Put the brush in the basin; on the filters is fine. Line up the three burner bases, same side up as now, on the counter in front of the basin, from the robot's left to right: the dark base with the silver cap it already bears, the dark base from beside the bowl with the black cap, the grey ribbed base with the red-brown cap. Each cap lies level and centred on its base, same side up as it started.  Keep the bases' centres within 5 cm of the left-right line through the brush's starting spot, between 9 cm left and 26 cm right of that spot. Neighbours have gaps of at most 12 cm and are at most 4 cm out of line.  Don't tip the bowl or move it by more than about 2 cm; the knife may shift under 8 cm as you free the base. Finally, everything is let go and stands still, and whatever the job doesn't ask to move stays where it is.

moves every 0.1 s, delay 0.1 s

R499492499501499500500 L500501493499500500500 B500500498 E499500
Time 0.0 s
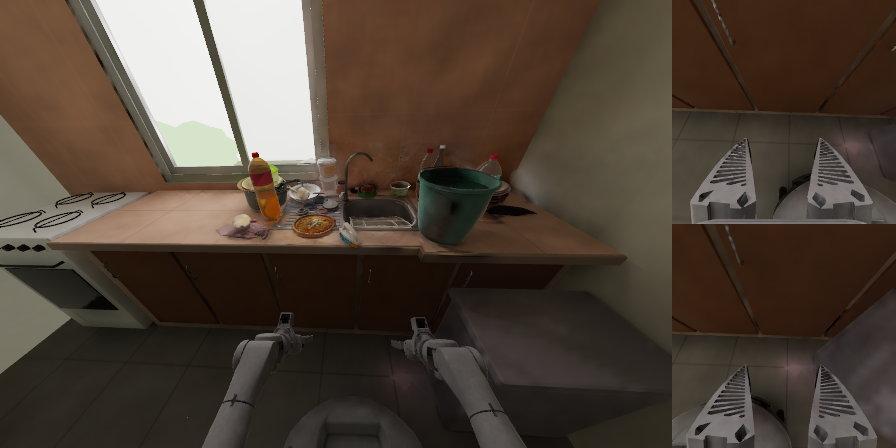C533 R572717347503587550600498498119e557611229 L455714352502586550600498498118e441611232 E500533

R499485498 L500501486498500500500
R497472493502497501500 L500503474496500500500
R495461490504496502500 L500504467494500500500
R494447486505495502500 L500504463494500500500
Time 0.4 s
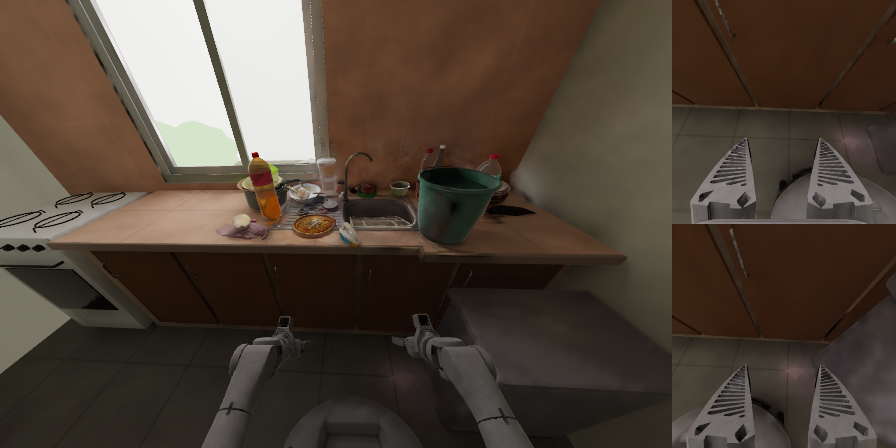C533 R571707347501585553600499500119e559610224 L455714345502588547600498498118e441610229 E500533

R494438484505494502500 L500504463494500501500
R496433484506494502500 L500505462494500501500
R496432483506494502500 L500504463494500500500
R494433480506494501500 L499504463494500500500
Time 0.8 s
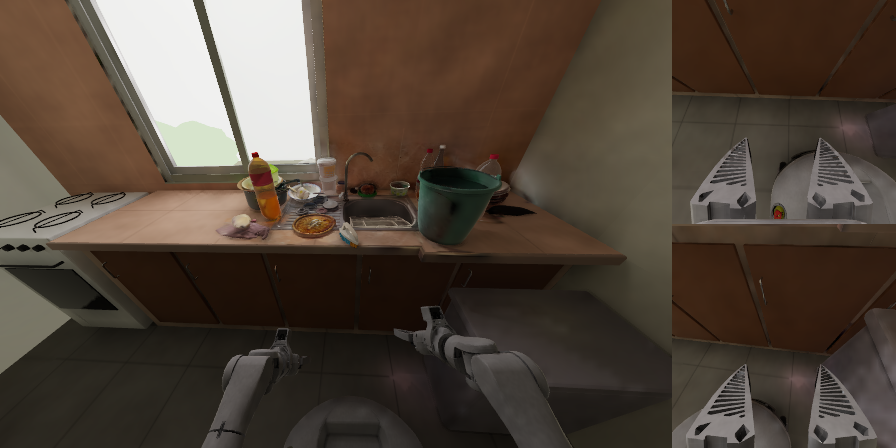C533 R568681342493579560600502508119e564608212 L455716331502592540600499498118e441609222 E500533

R493433479506494501500 L499504463494500501500
R490434475508492502485 L499504462494500501500
R489435473509491503485 L500504462493500501500
R486438467510489503468 L500504462493500500500
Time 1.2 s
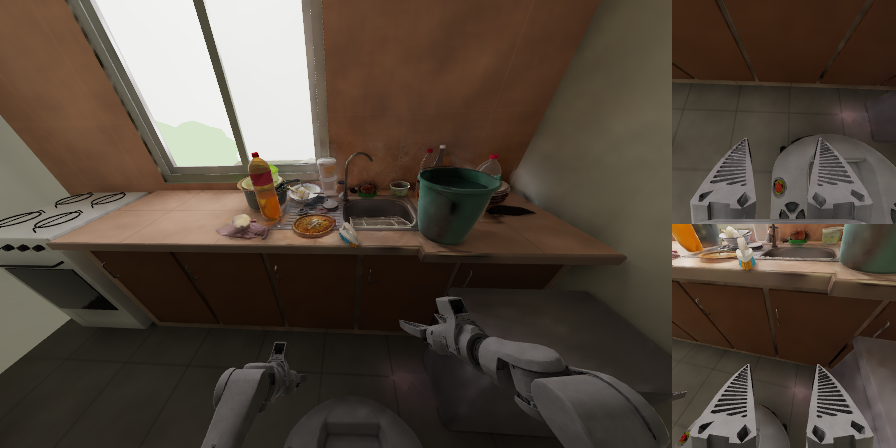C533 R565652335485572568598503518106e570601199 L454717316502595532600499498118e441607215 E500533

R485438465511488502475 L499503463494500500500
R483444462511489502475 L499504463494500501500
R483447462510489503487 L500504463494500501500
R487458466507491503494e492439453 L500503464494500500500
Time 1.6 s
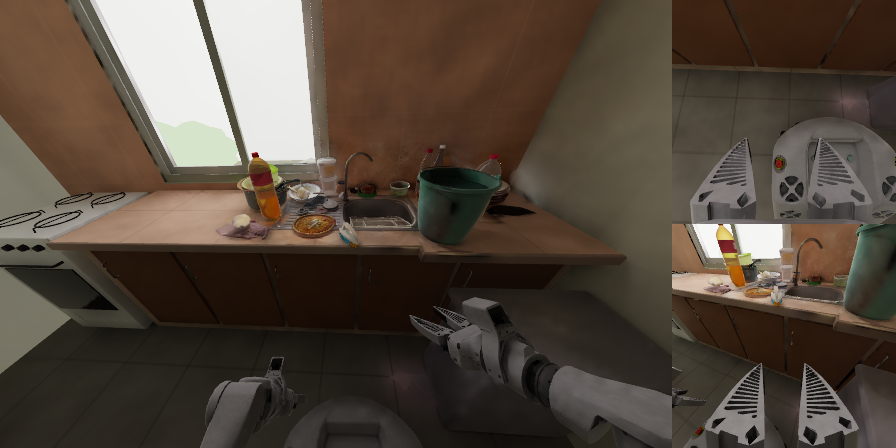C533 R559625323472558576594501534064e572584177 L454718302501597524600499498118e441605210 E500533

R489466472506493502500e491446465 L499503464494500500500
R493478480504495501500 L499503473496500501500
R496487487502497501500 L499502481497500501500
R498494494 L499501490
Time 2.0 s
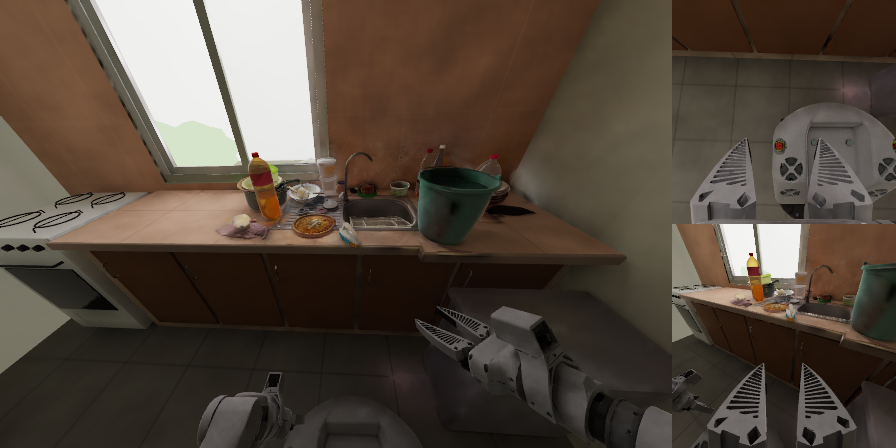C533 R555612314463551578590499543061e569566165 L454720290501598518600500498118e441603205 E500533

R499498497 L499500496
hold
hold
hold
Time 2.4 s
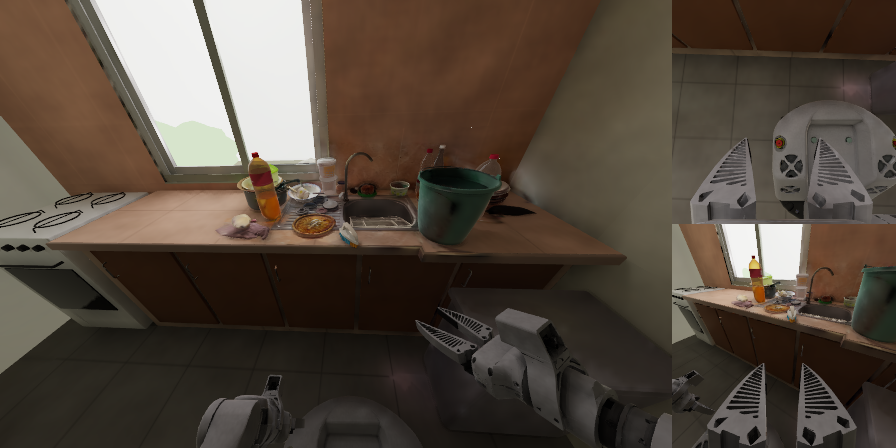C533 R555611313462550578590500544061e568564164 L454720289500599517600500498118e441603205 E500533

hold
B505502500
B509503500
B514505499
B518506499
B519507498
B520508498
B520508498
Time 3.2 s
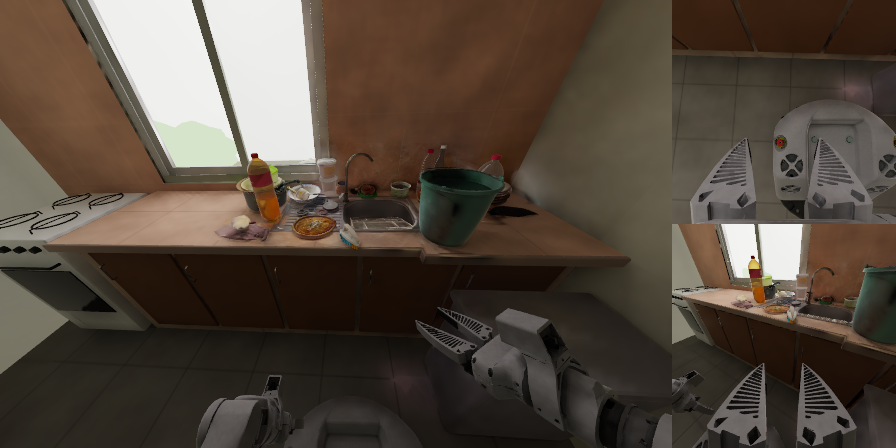C533 R553608315461550577589500546061e569561166 L453717289500599517600500500118e442600204 E500533

B520508499
B520508499
B520508498
B520508498
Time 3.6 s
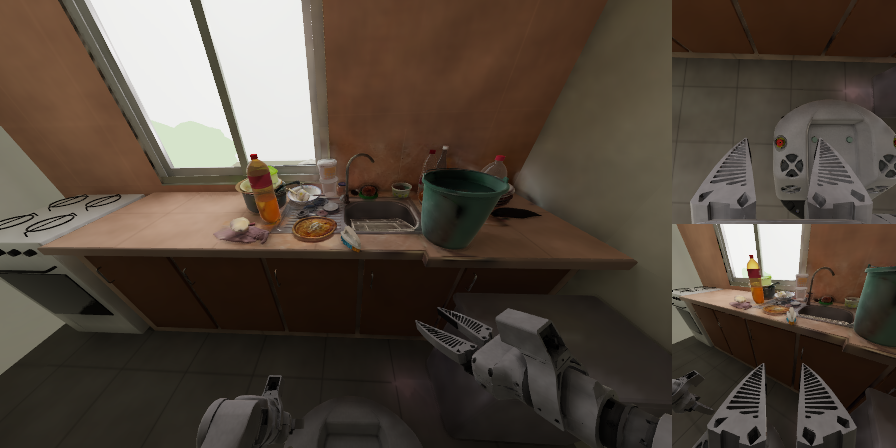C534 R552610311462550578590500544061e565563162 L451719287500599517600500498118e438602203 E500533

B521508498
B521508499
B521509499
B520509498
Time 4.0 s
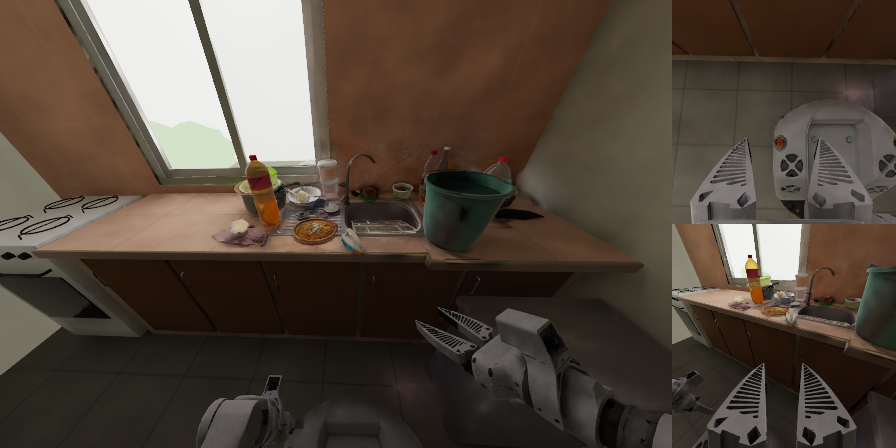C533 R556609311462550578590500544061e570561162 L455717286500599517600500499118e443600202 E500533

B520509498
B520508498
B520508498
B520508499
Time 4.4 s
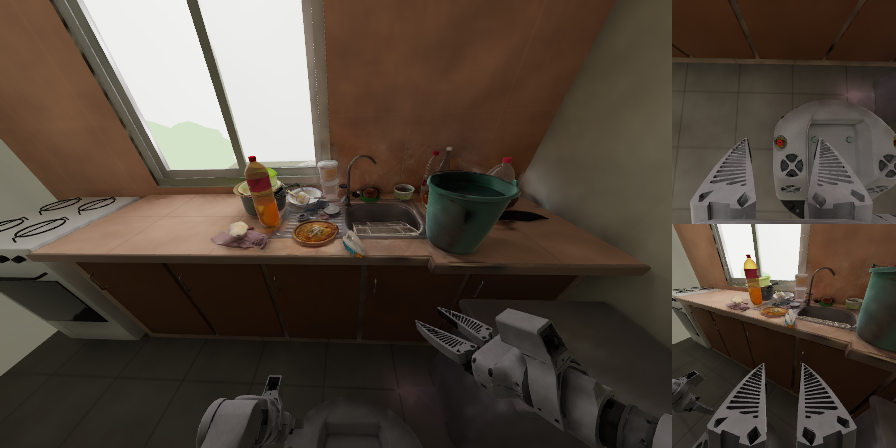C534 R553610313462550578590500544061e565562164 L452718289500599517600500498118e439601204 E500533

B520508499
B521508499
B521508498
B521508498
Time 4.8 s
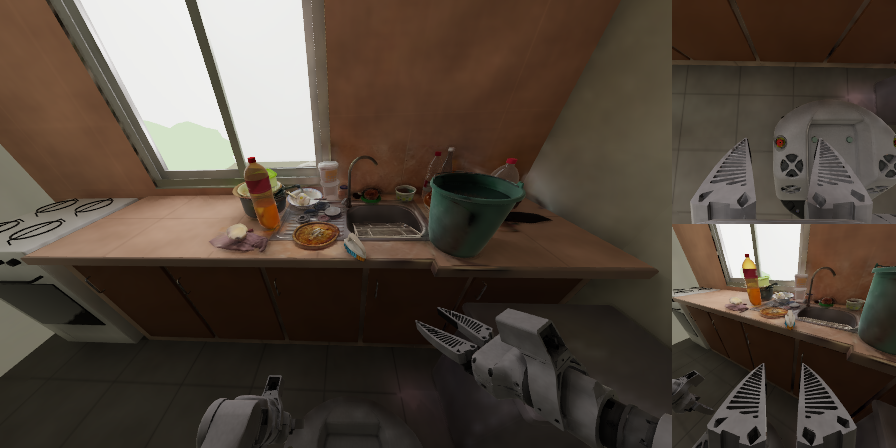C533 R554605313462550578590500544061e568557164 L453713288500599517600500499118e441596204 E500533

B520508498
B520508498
B520508499
B520508499
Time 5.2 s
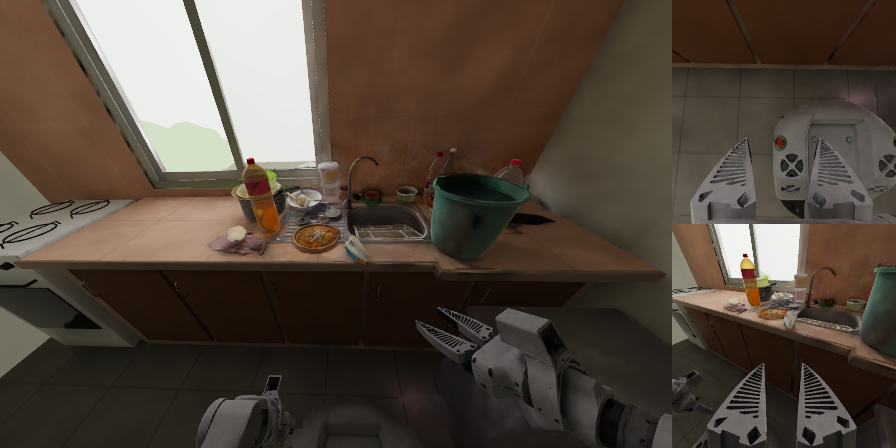C533 R549609312463550578590500543061e561561163 L448717289500599517600500497118e435600205 E500533

B520508498
B520508498
B520509498
B521509499
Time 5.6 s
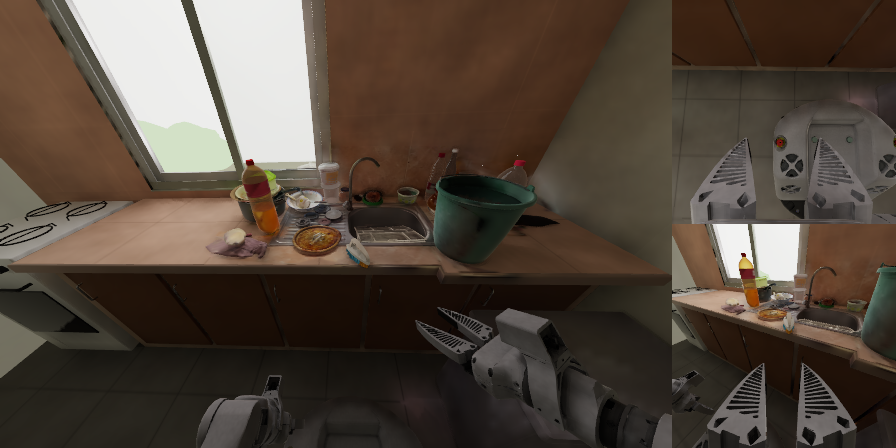C534 R551611311463550578590500543061e563563162 L450719287500599517600500497118e437602203 E500533

B521509499
B521508498
B521508498
B520508498
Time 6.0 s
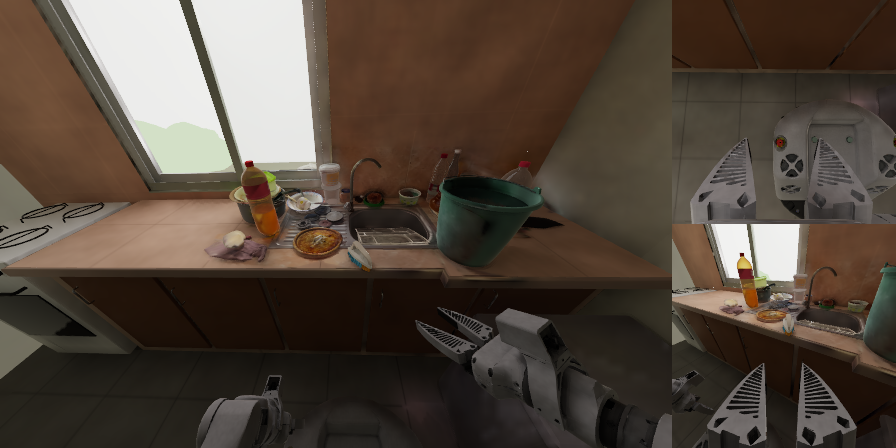C533 R550609312463550578590500543061e561561163 L448717289500599517600500497118e435600204 E500533

B520508498
B520508499
B520508499
B520508499
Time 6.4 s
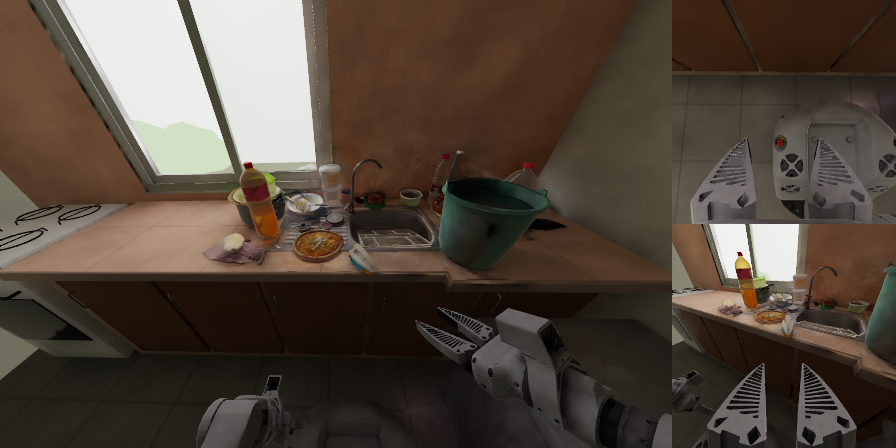C534 R553611315462550578590500544061e566563166 L452719291500599517600500498118e440602206 E500533

B520508498
B520508498
B520508498
B521508498
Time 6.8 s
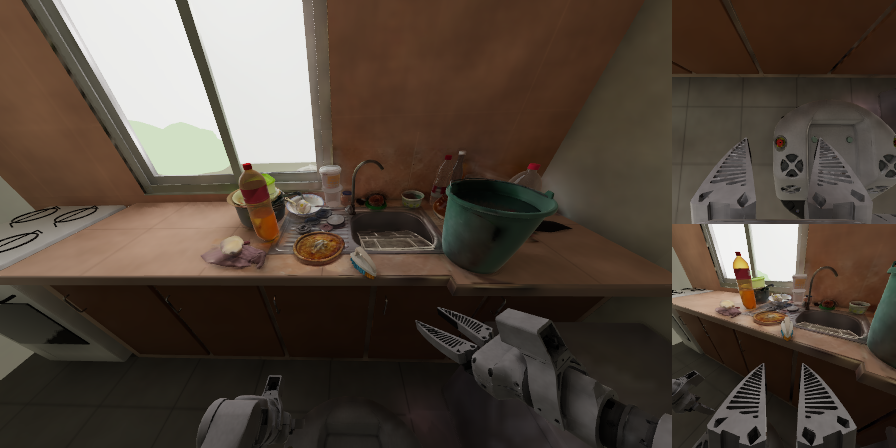C534 R551612317462550578590500544061e563564168 L450720294500599517600500498118e437603209 E500533

B521508499
B521509499
B520509498
B520509498
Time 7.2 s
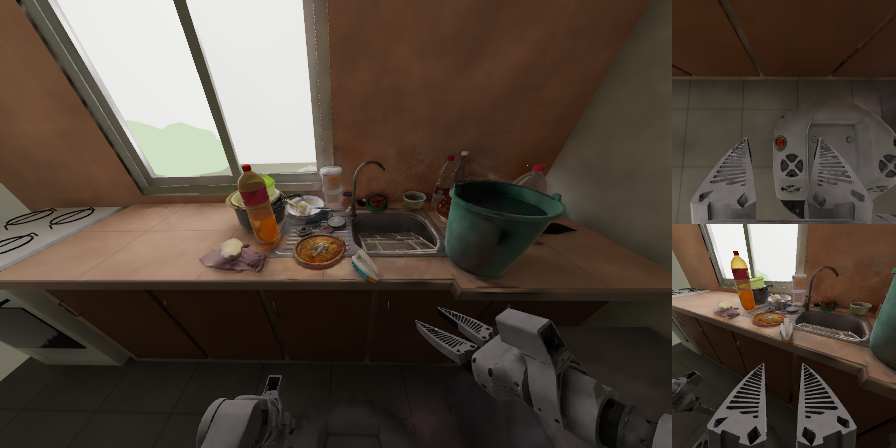C533 R553609313463550578590500543061e565562164 L452718289500599517600500498118e439601205 E500533

B520508498
B520508498
B520508499
B520508499
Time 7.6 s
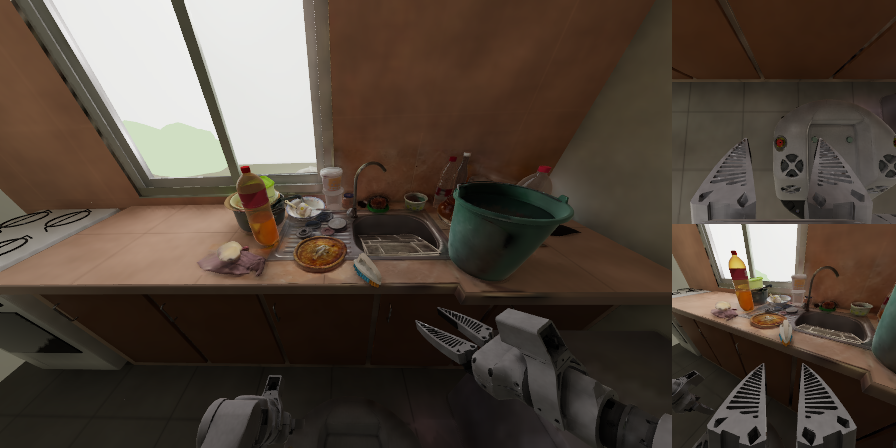C533 R554610316463550578590500543061e566562167 L453718293500599517600500497118e440601209 E500533

B520508499
B520508498
B521508498
B521508498
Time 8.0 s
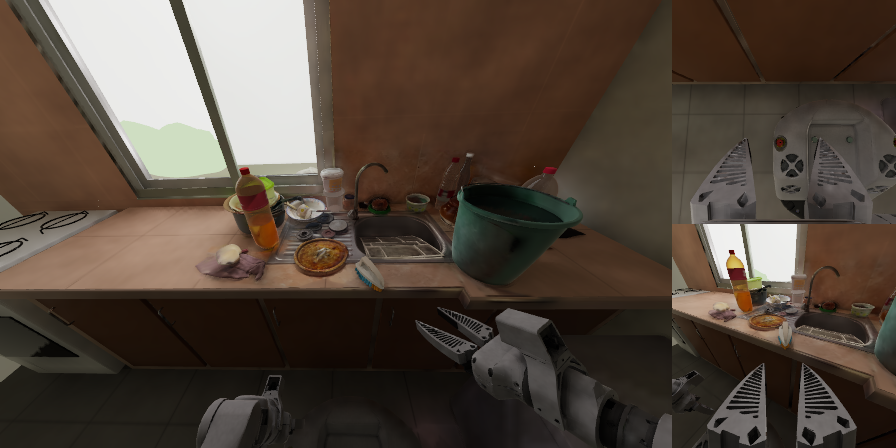C533 R552610312463550578590500543061e564562163 L451718289500599517600500497118e438601205 E500533

B521508498
B520508498
B520508499
B520508499
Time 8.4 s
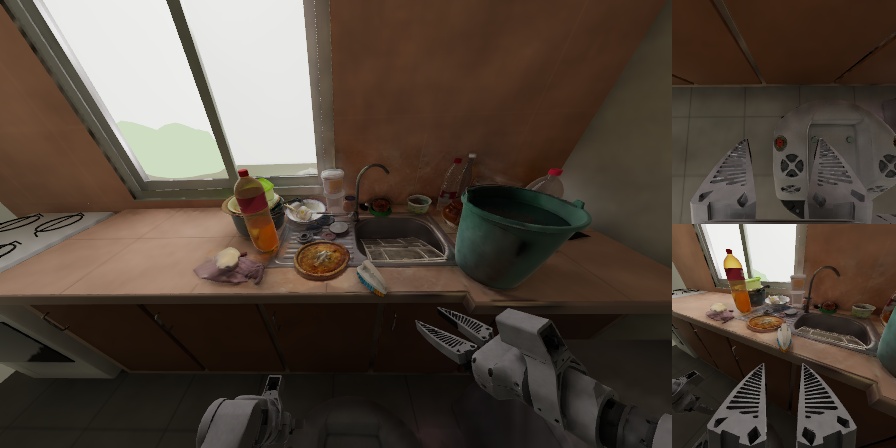C532 R552611315462550578590500544061e566563166 L452720291500599517600500498118e439602207 E500533

B520509498
B520509498
B520509498
B520508498
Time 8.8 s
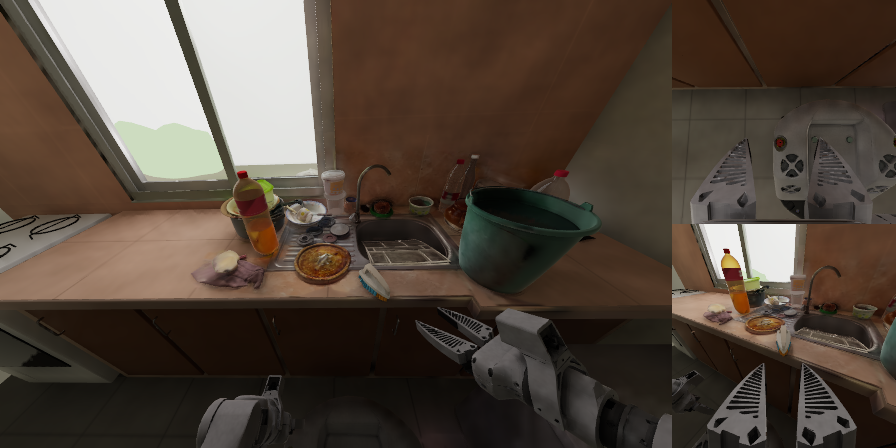C533 R551608312462550578590500544061e565561163 L451717288500599517600500499118e438600203 E500533

B521508499
B521508499
B521508499
B520508498
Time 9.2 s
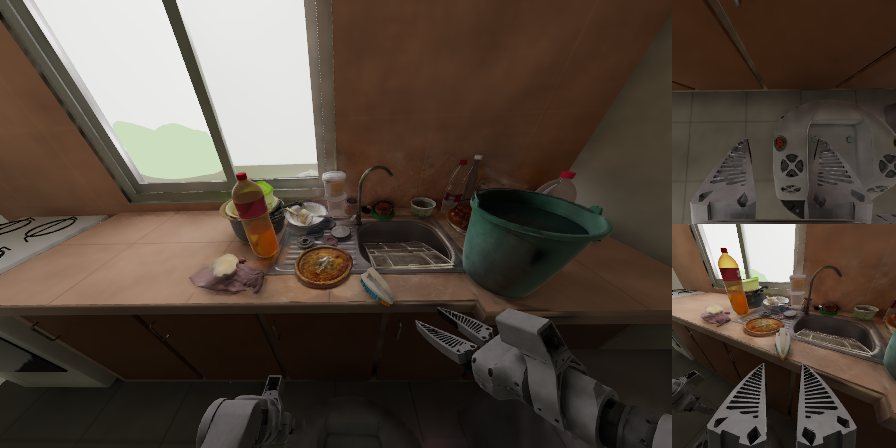C533 R553611311463550578590500543061e564563162 L452719288500599517600500497118e438602204 E500533

B520508498
B520508498
B520508499
B520508499
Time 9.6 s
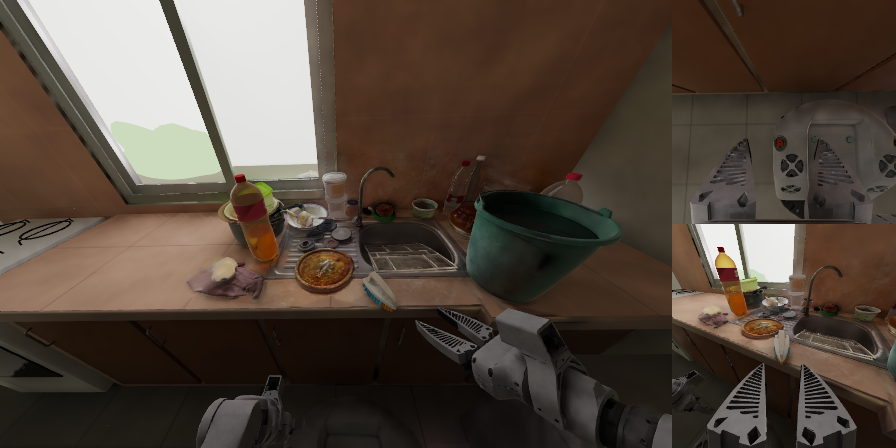C533 R553609313462550578590500544061e567561164 L453717288500599517600500499118e441600204 E500533

B520508498
B520508498
B520509498
B521509499
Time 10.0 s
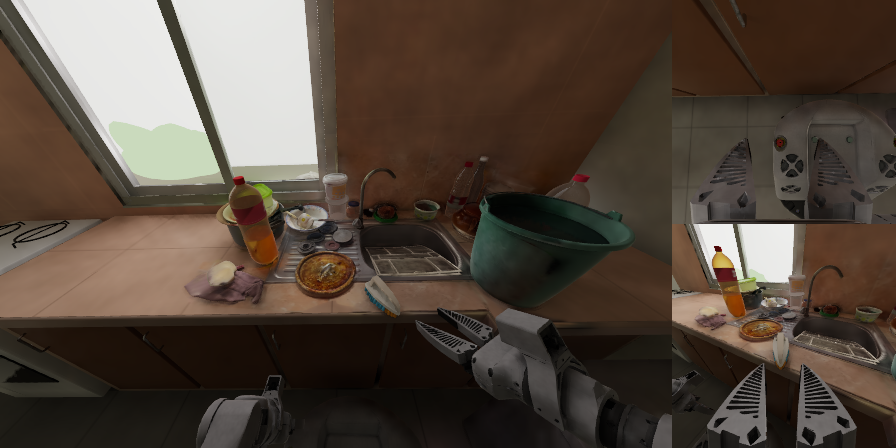C533 R551612309463550578590500543061e563564159 L450720286500599517600500497118e437603201 E500533

B521509498
B521508498
B520508498
B520508499
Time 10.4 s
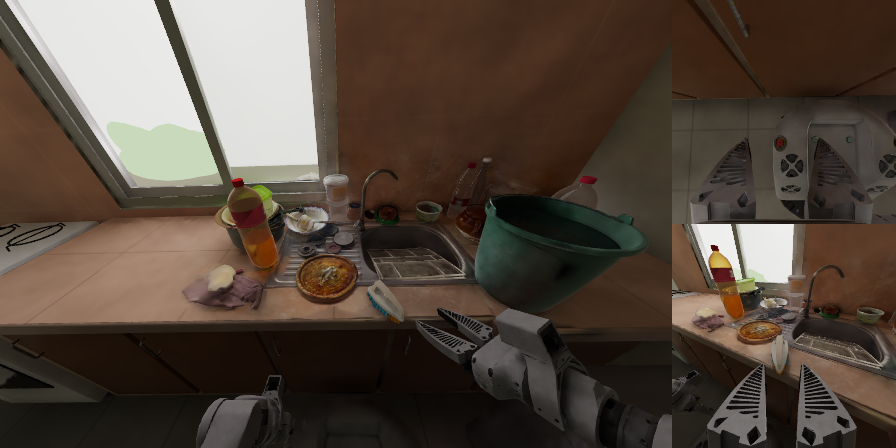C533 R551609314462550578590500544061e564562165 L450718289500599517600500498118e438601205 E500533

B520508499
B520508498
B520508498
B520508498
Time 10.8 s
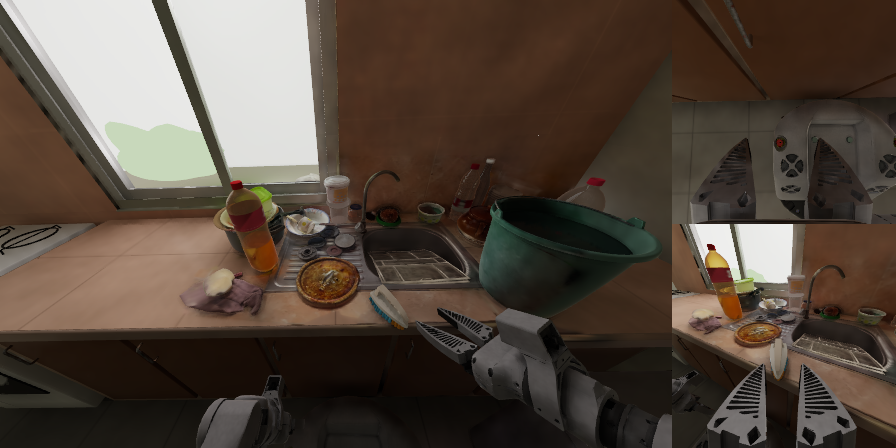C533 R551608313463550578590500543061e563560164 L450716289500599517600500498118e437599205 E500533

B520508499
B520508499
B521509499
B521509498
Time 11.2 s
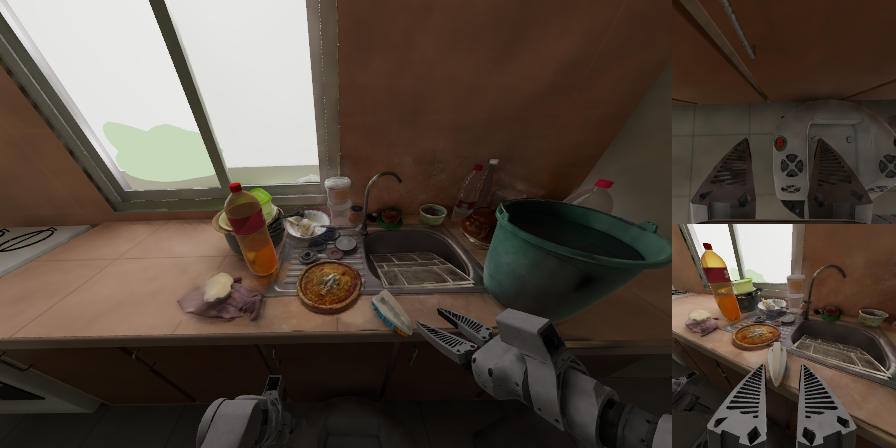C534 R551609313462550578590500544061e563562164 L450718289500599517600500498118e437601205 E500533

B521509498
B516507499
B511505499
B506503499
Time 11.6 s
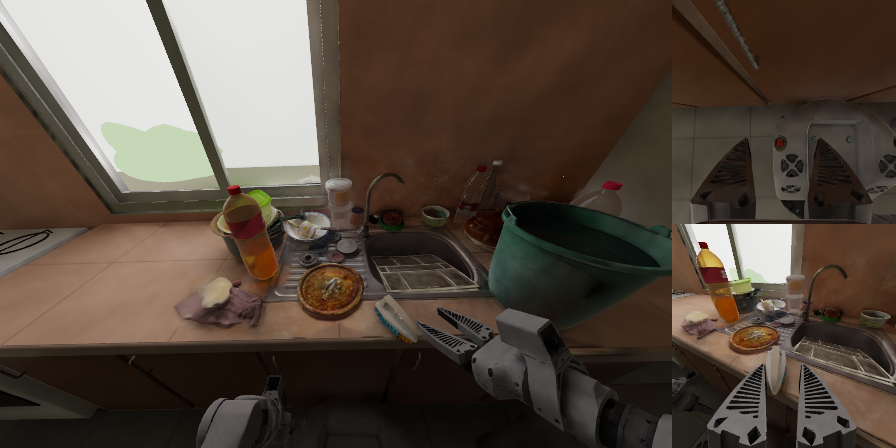C534 R552609313463550578590500543061e564562164 L451718290500599517600500497118e438601206 E500533

hold
hold
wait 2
R492500504
R484500508
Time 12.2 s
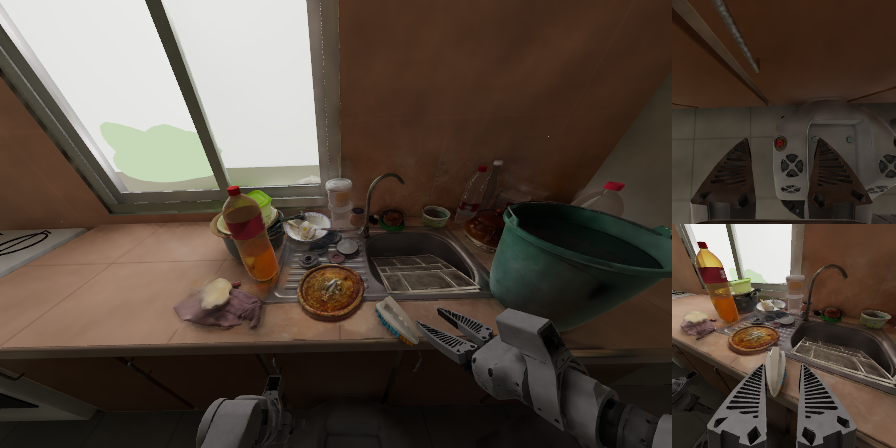C533 R552608313462550578590500544061e566561164 L452717289500599517600500498118e439599204 E500533

R479504514
R477509519
R481516523
R487522525
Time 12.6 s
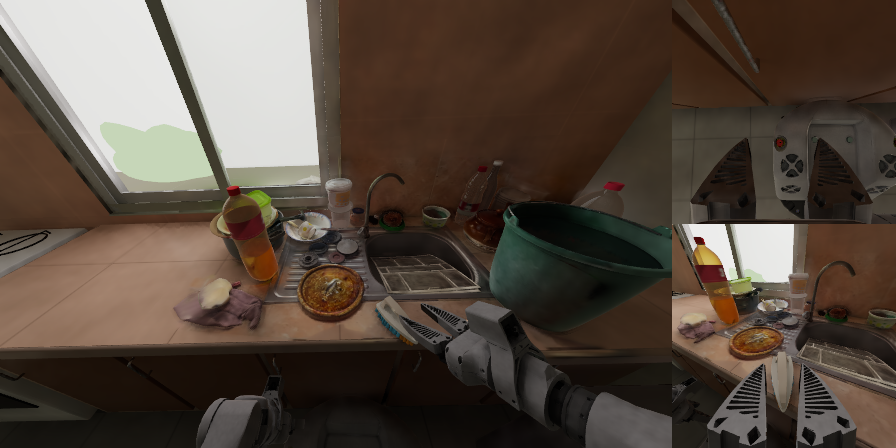C533 R544611319462550578590501543061e570568168 L452717289500599517600500498118e439599204 E500533

R491524523
R493523520
R495520515e510515515
R496517512e509511512
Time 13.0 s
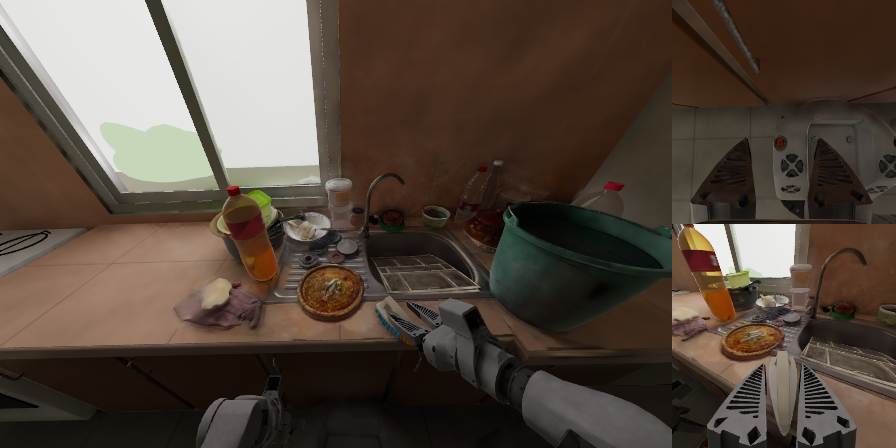C533 R540620326462550578590501544061e574579176 L452717289500599517600500498118e439599204 E500533

R496509507500500500460
R498502504500500500460
R499500501500500500468
R499500501500500500487
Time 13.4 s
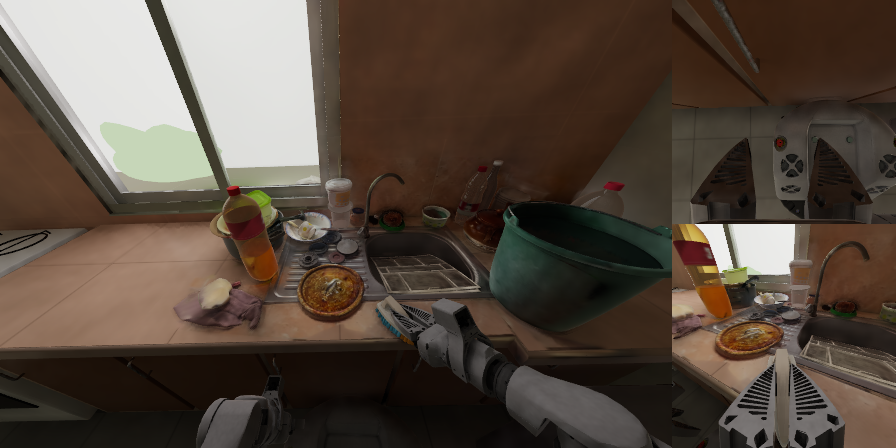C533 R540624329462550578590500543023e576582178 L452717289500599517600500498118e439599204 E500533

R499500500500500500488
R499500500500500500488
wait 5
R500491502
R500482504
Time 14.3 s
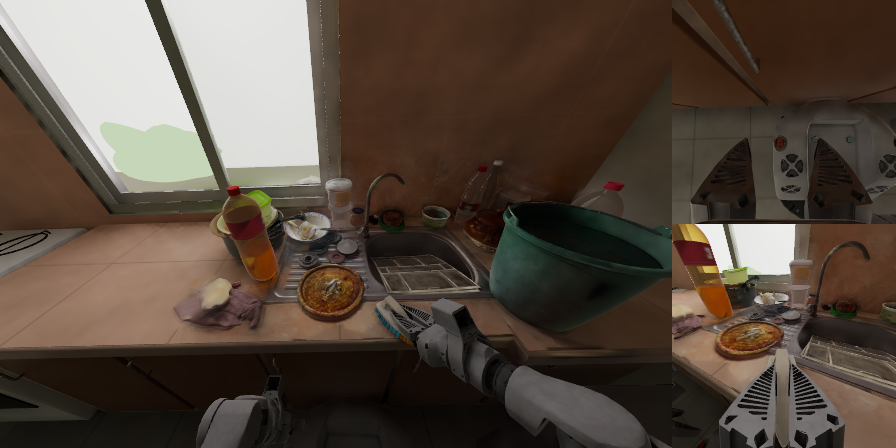C533 R539624329462551578590500544022e576582179 L452717289500599517600500498118e439599204 E500533

R501470508
R501463510
R502467513
R503475516
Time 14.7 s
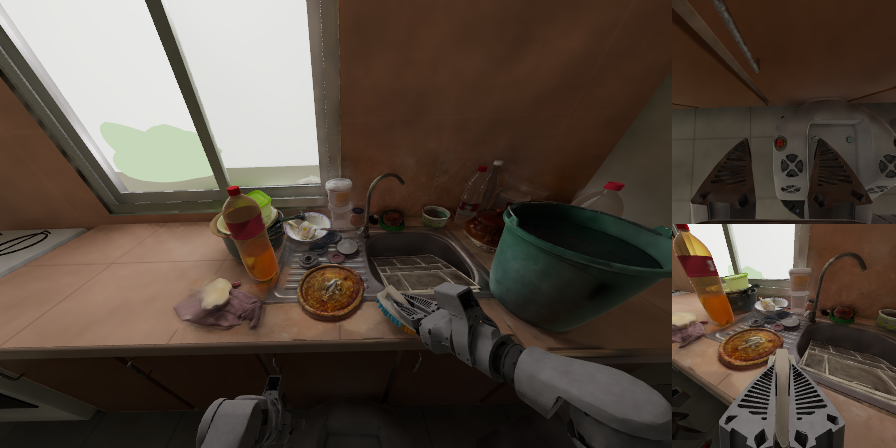C533 R539613331462551577590500544022e576590187 L452717289500599517600500498118e439599204 E500533

R505484522500503500490
R506488528498505500490
R507494533497505500490e516525563
R509499537497504499490e544512565
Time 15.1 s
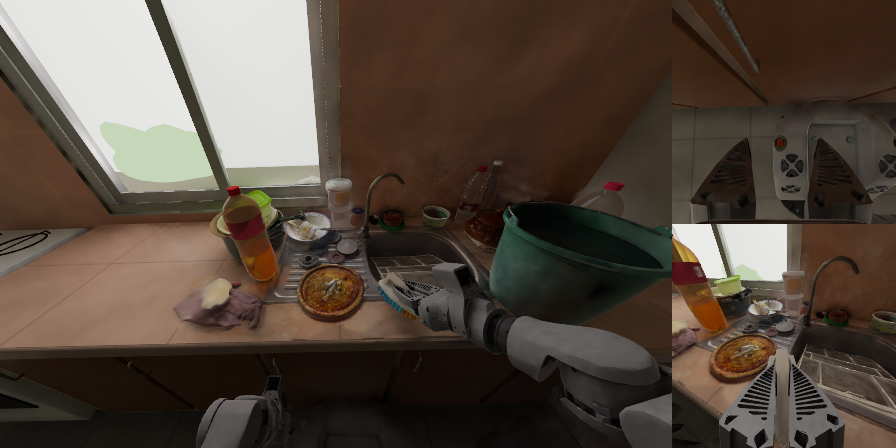C533 R540609339465553577592502540022e576601207 L452717289500599517600500498118e439599205 E500533

R519508548495507497490e557504585
R525511560493509496490e554499596
R533513577492512496490e541496609
R536513589491513496490e529491614
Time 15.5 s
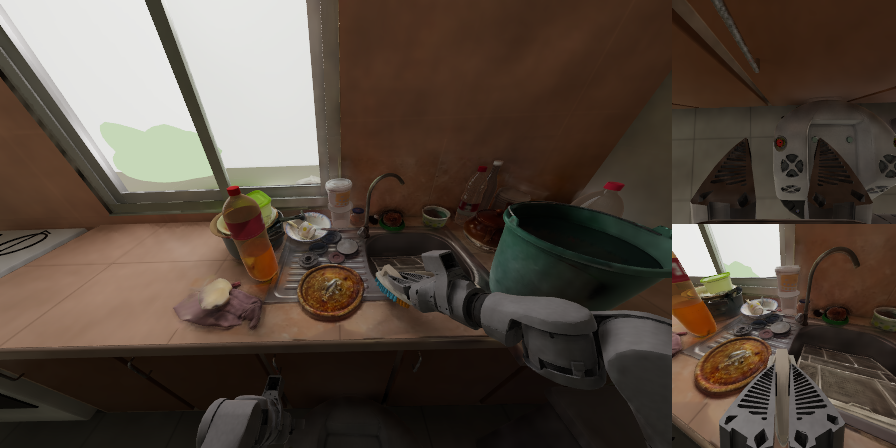C533 R541612350468557576593504536022e587604227 L452717289500599517600500498118e439599204 E500533

R539512596491514495490e519484610
R537507594492514496490e510478596
R531500582495512497490
R522503571495509498490
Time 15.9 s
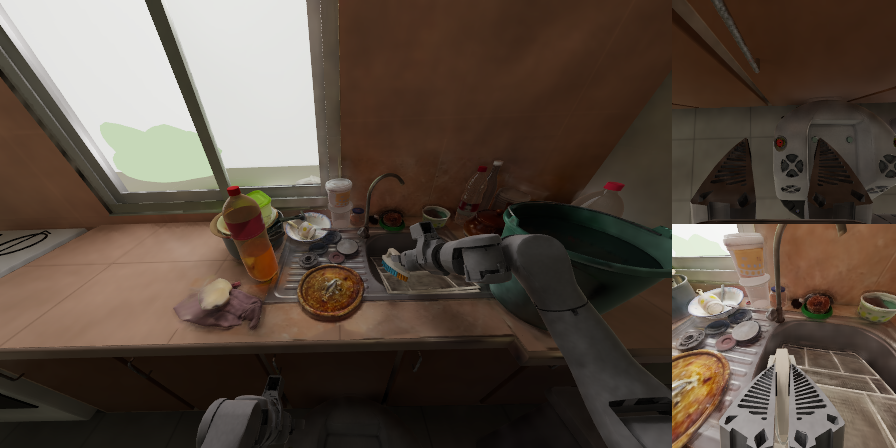C533 R553621381483568571598503520022e594599262 L452717289500599517600500498118e439599204 E500533

R518506566495509499490e496473555
R516507563495509500490e497470550
R517507552497508499490
R511507541499505500490
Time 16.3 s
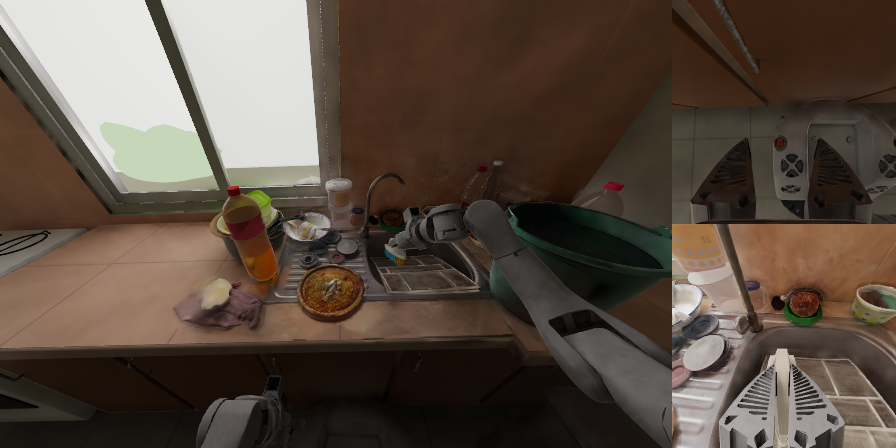C533 R560627405493575566600501509022e592590283 L452717289500599517600500498118e439599204 E500533

R502513531e500486517
R502516527e503488512
R506517525
R504519522
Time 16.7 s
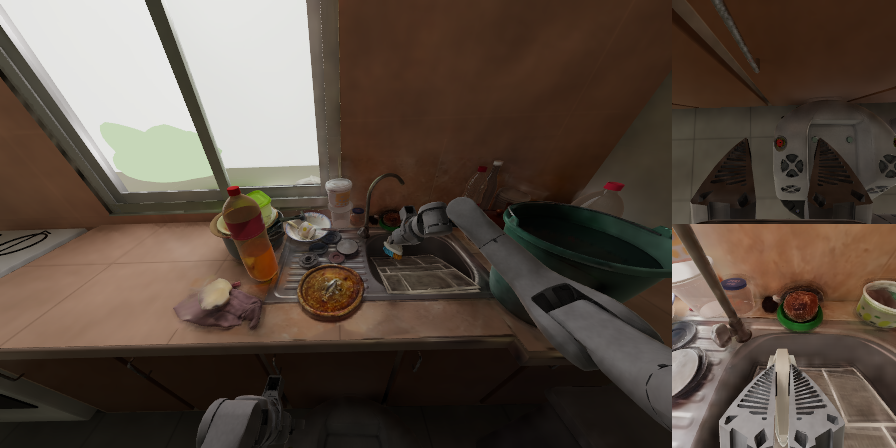C533 R561633416494576565600502507022e591585289 L452717289500599517600500498118e439599204 E500533

R501521520
R499521520
R498517518
R498513515
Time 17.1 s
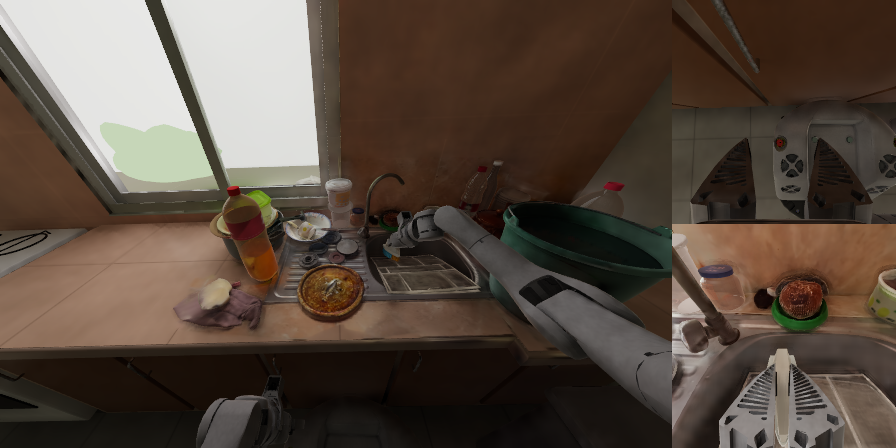C533 R563644424495576565600501506022e589584292 L452717289500599517600500498118e439599204 E500533

R499505509
R499499504
R499498502
R499498502
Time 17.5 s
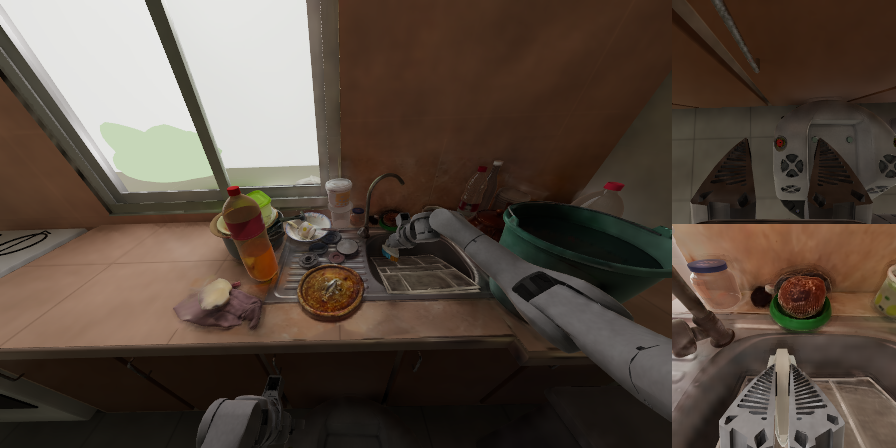C533 R563647426495576565600502506022e587583294 L452717289500599517600500498118e439599204 E500533

R499498502
R498498502
R499499502
hold
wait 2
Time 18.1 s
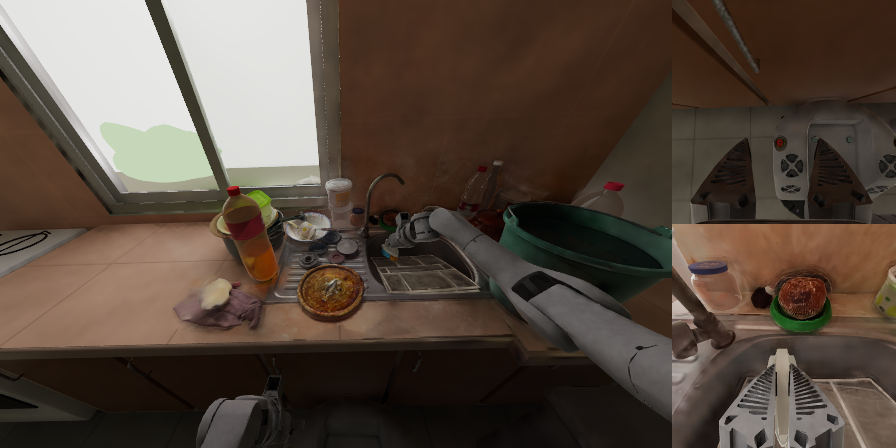C533 R563647427495575566600502506022e587583294 L452717289500599517600500498118e439599204 E500533

hold
R500500500500500500539
R500500500500500500539
R500500500500500500526
R500500500500500500505
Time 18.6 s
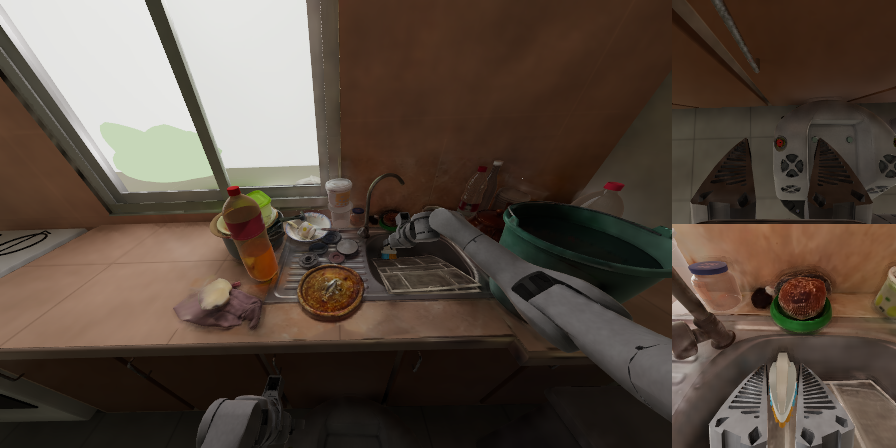C533 R563647427495575566600502506057e587583294 L452717289500599517600500498118e439599204 E500533

hold
hold
hold
R500493495
R500487491
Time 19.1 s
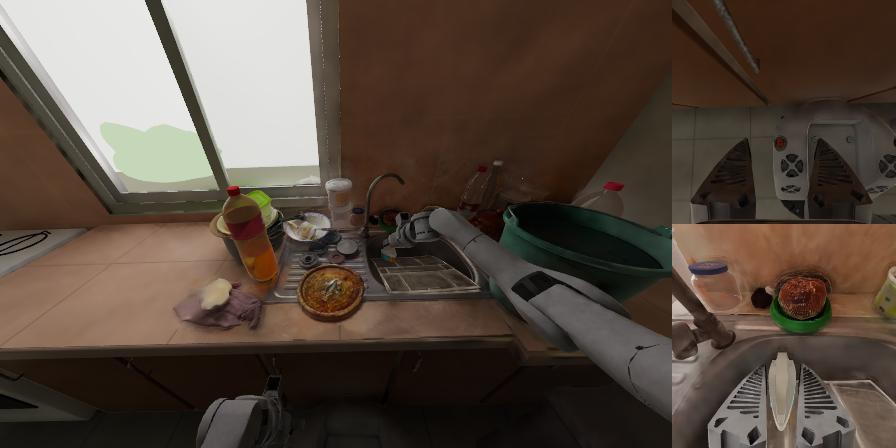C533 R562646427495575566600502506059e587583293 L452717289500599517600500498118e439599204 E500533

R502480482
R503474476
R498472472
R493474470499497499500
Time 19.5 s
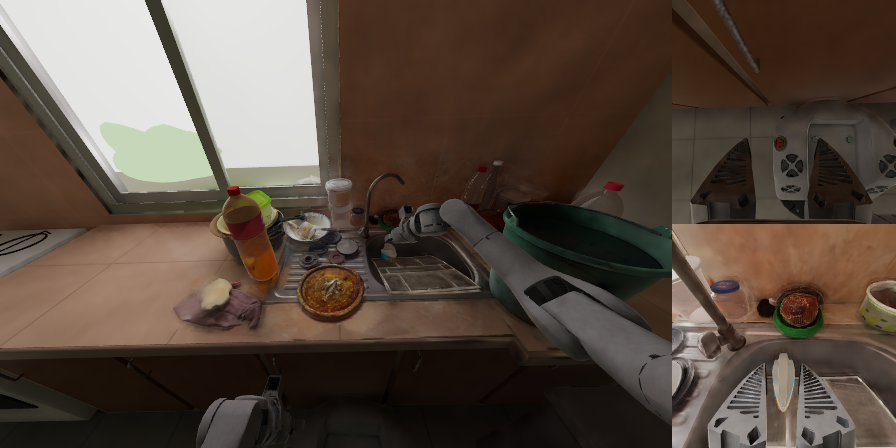C533 R562634421495575566600502505059e590584291 L452717289500599517600500498118e439599204 E500533

R482477468503490500526
R476478467506484500526
R469484464506481500528e539497473
R466485466507481500518e539493474
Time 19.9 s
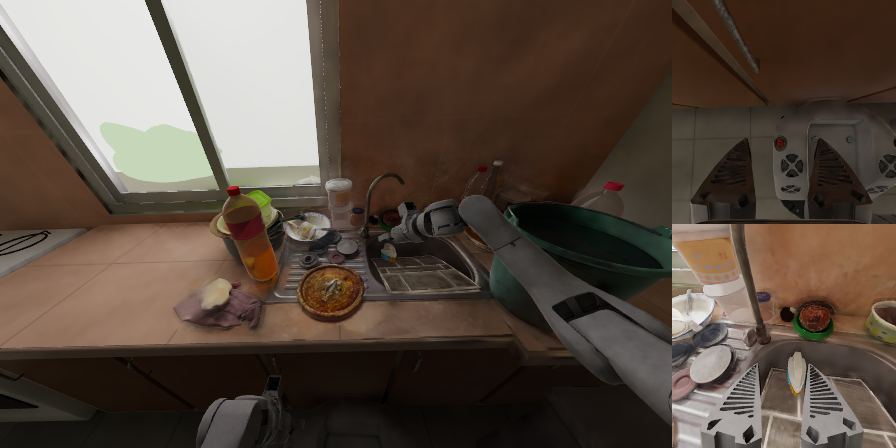C533 R553623409483570569598502522087e597586284 L452717289500599517600500498118e439599204 E500533

R468490474507487500510
R471496482505493500500
R467501488503504501506
R465502493502513501506
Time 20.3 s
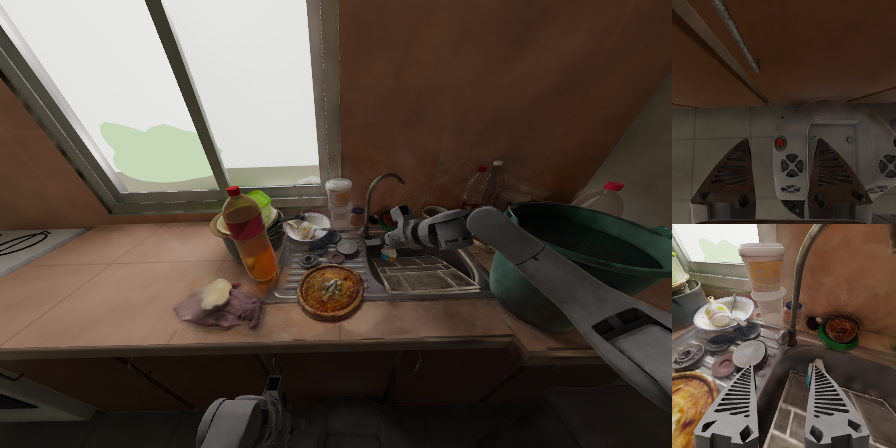C533 R540618401474563573594499535101e603586278 L452717289500599517600500498118e439599204 E500533

R457505493501513503508
R458505497502512503506
R463505501502513503506
R464506501501513503500e384527471
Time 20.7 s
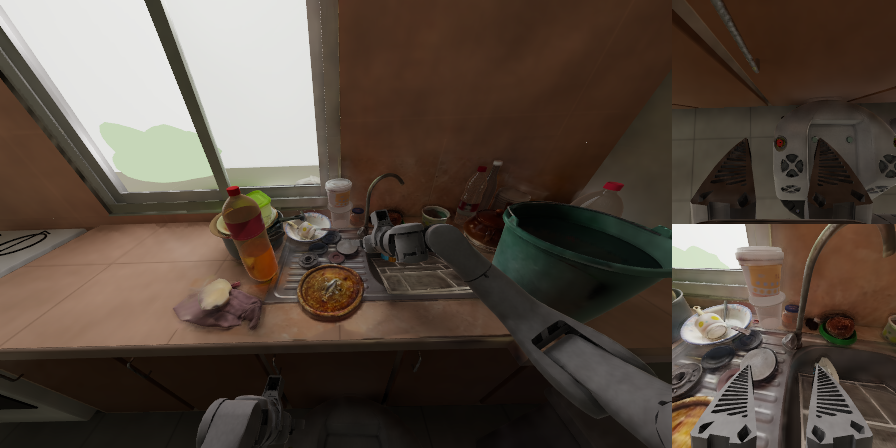C533 R528619401486561578598499518108e587595278 L452717289500599517600500498118e439599204 E500533

R457517493498513504500e392513468
R451516491498512505500e416499472
R463510494499508504500
R476506497500505503500
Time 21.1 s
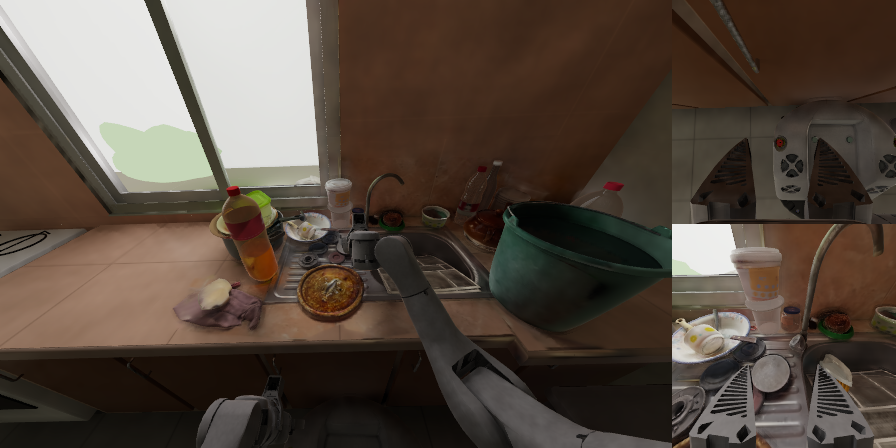C533 R515620403502558582600501497111e547601269 L452717289500599517600500498118e439599204 E500533

R491504499
R496504498e491498495
R500503498e494499496
R499504497
